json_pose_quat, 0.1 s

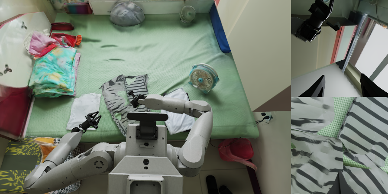R 517 113 119, 30 31 -90, 71 -70 0, 0. L 364 379 194, 67 -72 18, 74 63 -24, 49. Camera -122 6 1468, 46 1 -89, 5 -100 1
{"right": {"position": [0.517, 0.113, 0.119], "rotation": [0.087, -0.899, -0.378, -0.203], "gripper": 0.000}, "left": {"position": [0.364, 0.379, 0.194], "rotation": [0.662, 0.183, 0.613, -0.391], "gripper": 0.049}}

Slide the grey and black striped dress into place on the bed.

{"right": {"position": [0.505, 0.082, 0.138], "rotation": [0.088, -0.899, -0.370, -0.218]}, "left": {"rotation": [0.662, 0.182, 0.613, -0.391], "gripper": 0.050}}
